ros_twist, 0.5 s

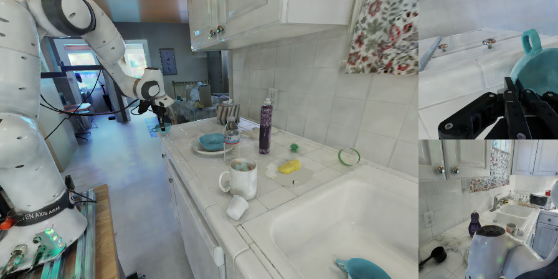R 479 398 52, 7 22 -97, 30 93 24, 4. Camera 217 -602 377, 46 80 -38, 85 -52 -7

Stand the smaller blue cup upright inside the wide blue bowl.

twist: {linear: {x: 0.048, y: -0.143, z: 0.110}, angular: {x: 0.01, y: 0.00, z: -0.36}}
gripper: {position: 0.000}
